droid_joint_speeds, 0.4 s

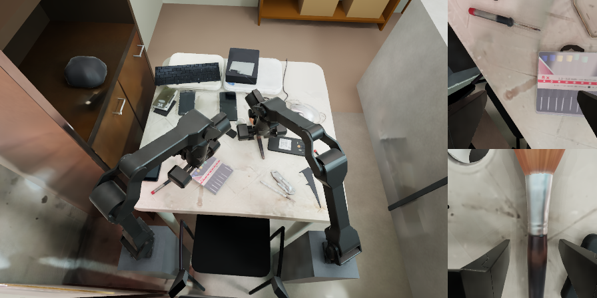R joints 29 132 107 -54 4 20, 430 -82 15, 19 3 -98, 16 -99 1, 45. L joints -40 96 83 -84 -7 -97, 221 151 136, -1 18 -98, 84 -54 -11, 86. Camera -116 45 866, 50 1 -87, 3 -100 0

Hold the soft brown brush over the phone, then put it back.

[0.00, 0.00, 0.00, 0.01, 0.00, 0.01, 0.51, 0.00, 0.00, 0.00, 0.00, 0.00, 0.00, 0.00]
